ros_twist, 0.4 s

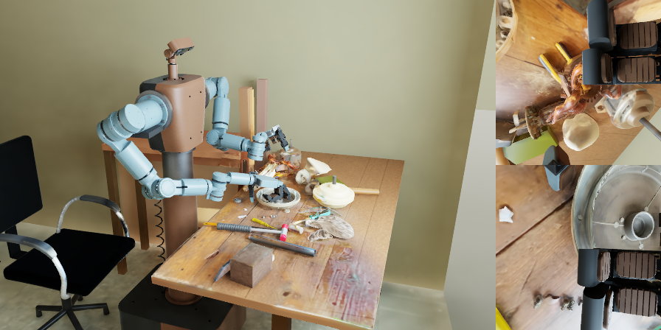R 395 55 20, -16 -9 -98, -91 -37 18, 127, tips -77 -48 122, -117 -192 103, -93 -205 98, -14 -82 61, 5 -92 53. L 354 415 145, 56 0 -83, -50 80 -34, 147, tips -81 47 121, -118 210 87, -92 222 82, -12 82 61, 8 92 53. Camera 945 -1677 848, -32 88 -34, 94 34 0

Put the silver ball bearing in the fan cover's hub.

right_twist: {linear: {x: -0.028, y: -0.010, z: 0.104}, angular: {x: 0.01, y: 0.00, z: 0.00}}
right_gripper: {position: 0.127}
right_thumb: {thumb_x: 0.000, thumb_y: 0.000, thumb_z: 0.000}
right_index: {index_x: 0.000, index_y: 0.000, index_z: 0.000}
right_middle: {middle_x: 0.000, middle_y: 0.000, middle_z: 0.000}
right_ring: {ring_x: 0.000, ring_y: 0.000, ring_z: 0.000}
right_little: {little_x: 0.000, little_y: 0.000, little_z: 0.000}
left_twist: {linear: {x: 0.000, y: 0.000, z: 0.000}, angular: {x: 0.00, y: 0.00, z: 0.00}}
left_gripper: {position: 0.147}
left_thumb: {thumb_x: 0.000, thumb_y: 0.000, thumb_z: 0.000}
left_index: {index_x: 0.000, index_y: 0.000, index_z: 0.000}
left_middle: {middle_x: 0.000, middle_y: 0.000, middle_z: 0.000}
left_ring: {ring_x: 0.000, ring_y: 0.000, ring_z: 0.000}
left_little: {little_x: 0.000, little_y: 0.000, little_z: 0.000}
